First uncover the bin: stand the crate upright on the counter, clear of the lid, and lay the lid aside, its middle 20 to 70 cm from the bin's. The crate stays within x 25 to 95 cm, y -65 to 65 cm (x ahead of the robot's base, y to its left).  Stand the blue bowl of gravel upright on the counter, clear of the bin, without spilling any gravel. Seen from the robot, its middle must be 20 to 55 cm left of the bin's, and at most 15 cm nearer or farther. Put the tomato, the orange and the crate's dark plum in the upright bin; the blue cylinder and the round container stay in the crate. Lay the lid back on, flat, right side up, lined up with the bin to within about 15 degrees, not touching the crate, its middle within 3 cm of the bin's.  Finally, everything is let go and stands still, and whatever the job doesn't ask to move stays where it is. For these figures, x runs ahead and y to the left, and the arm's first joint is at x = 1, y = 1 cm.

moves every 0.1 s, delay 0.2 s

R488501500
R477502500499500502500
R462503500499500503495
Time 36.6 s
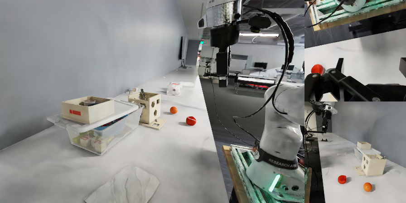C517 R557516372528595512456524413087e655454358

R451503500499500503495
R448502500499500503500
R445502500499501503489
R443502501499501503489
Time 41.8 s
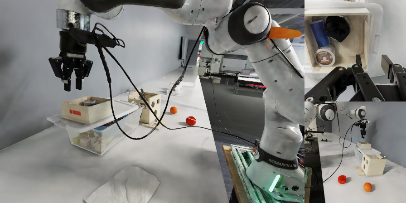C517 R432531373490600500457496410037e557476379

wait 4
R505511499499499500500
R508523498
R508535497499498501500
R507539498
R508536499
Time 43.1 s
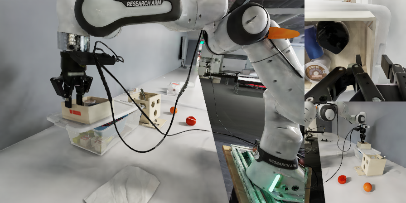C517 R432545373491600500458496409037e557476380

R505510500
R505509501
R504508501
R503509501
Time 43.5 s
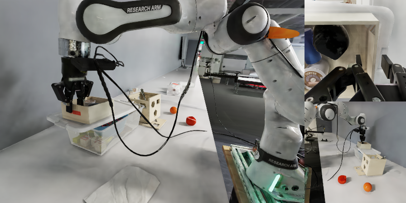C517 R433549372491600500459496409037e558476380

R503509501
R503508501
R502505501
R502503501
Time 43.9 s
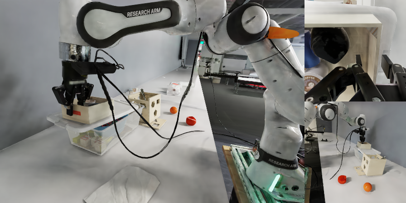C517 R433552372492600500459496409037e558476381

R502501501
R502501501
R502501501
R504501501
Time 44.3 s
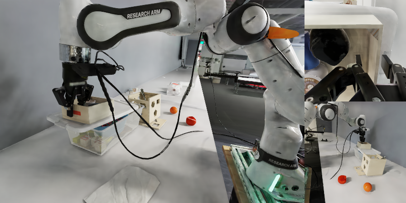C517 R433553372491600500459496409037e558476381

R505500500
R505500499
R504500498
R502500498
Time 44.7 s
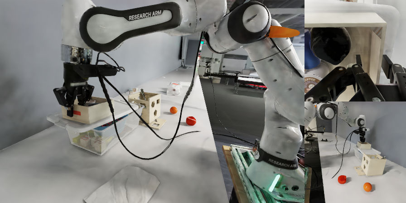C517 R433553373489599500458495409037e559475381

R500500498
R499500498
R498501498
R498501499
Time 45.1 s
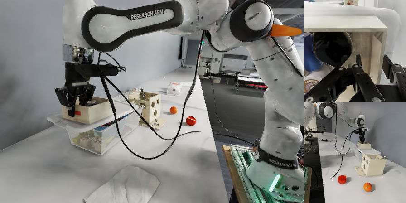C517 R434553373489599500458495409037e560474381

R498501499499499500463
R498501499500499500463
R498501499500499500467
R498501500500499500476
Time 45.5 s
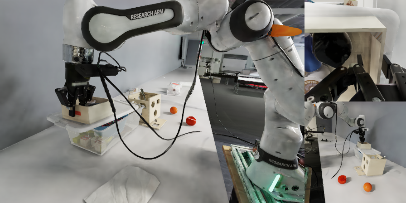C517 R434553373489599499458495409029e560474381

R498501500500499500485
R498501501500499500493
R498501501500499500495
R498501501500499500495
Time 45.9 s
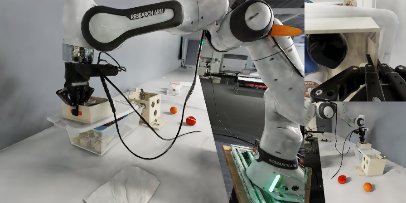C517 R434553372489599499458495409005e560474381

R498501501500499500495
R498501501
R498501501
hold
hold
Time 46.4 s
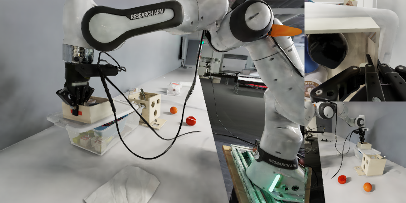C517 R434553372489599499459495409005e560474381

R500491500
R501482500
R515476501
R530472501
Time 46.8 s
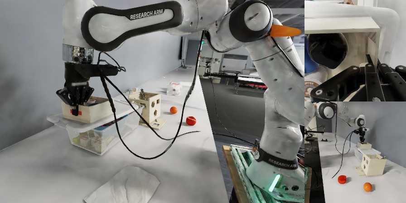C517 R433552373489599499459495409005e560474381

R533476501
R546477503
R555479503503500499495
R551483503
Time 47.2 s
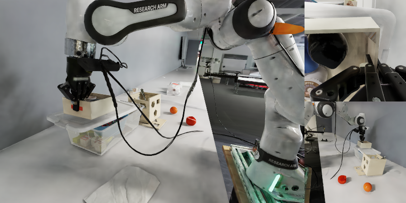C517 R435548373488599498459493409005e563471382

R555484504503501500495
R559485504
R554488505
R558489506503501501495
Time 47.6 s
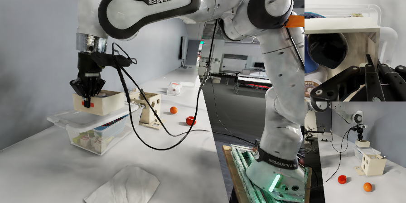C517 R445544373489599499460494409005e571463381

R561490506503501502495
R557491506503501502495
R561493507503501502495
R563495507503501502495
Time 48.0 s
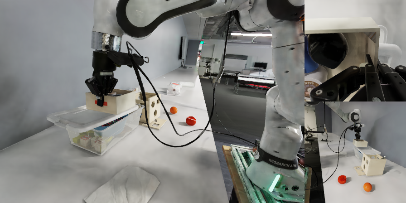C517 R457542374489599499460495409005e582456379

R559497507503501502495
R560503508503501502495
R560509508503502502495
R556511509502502503495
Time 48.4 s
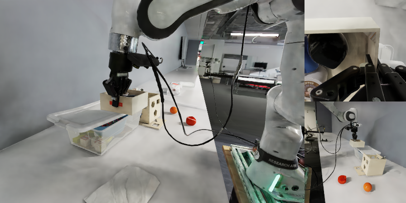C517 R470542374489599501460496408005e593450376

R551520509502502503495
R546527509502502503495
R543533509503502503495
R537538509502502503495
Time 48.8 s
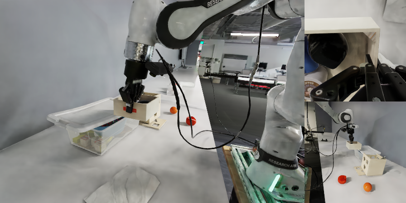C517 R481548374488599502460497408005e603447372

R531540508502502502495
R526541508502502502495
R519527508502502502495
R514528507503502502495
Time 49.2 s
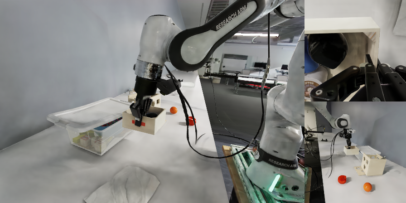C517 R489561375487599502460497408005e605447371

R510528507503502502495
R508530507503502502495
R507525506502503502495
R506522506502503501495
